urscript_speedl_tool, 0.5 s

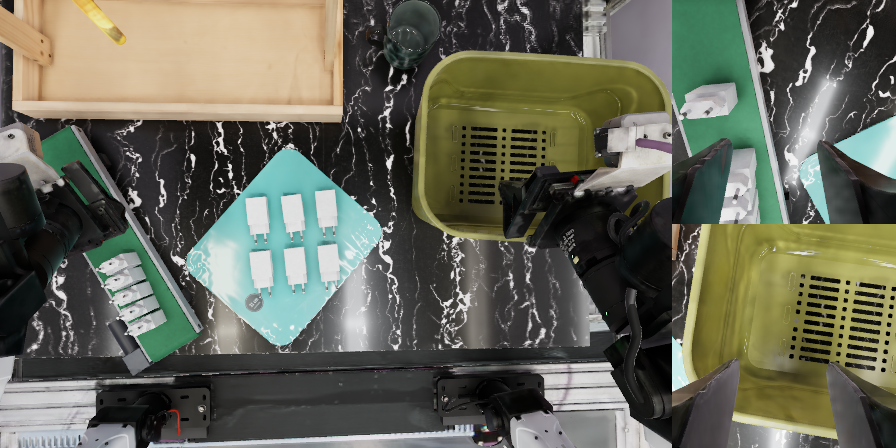R 253 459 55, -8 62 78, 99 0 10, 57. L -318 563 24, -19 85 49, 93 0 37, 56. Camera 741, 4 100 1, 100 -4 0

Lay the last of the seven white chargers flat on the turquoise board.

speedl(in_tool([0.000, 0.000, 0.000, 0.00, 0.00, 0.00]), a=5) # right
rq_move(92) # right
speedl(in_tool([0.019, -0.068, 0.027, 0.01, -0.41, -0.12]), a=5) # left
rq_move(89) # left
